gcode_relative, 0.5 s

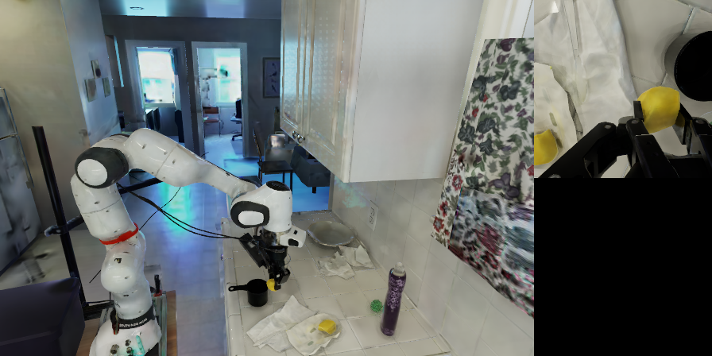R 446 -142 108, -1 2 -100, -17 98 2, 32. Camera 173 -894 769, 29 89 -35, 95 -31 0

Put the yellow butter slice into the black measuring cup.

G91 G1 X-19.3 Y31.6 Z1.9 A0.0 B0.0 C-4.4 S0.1
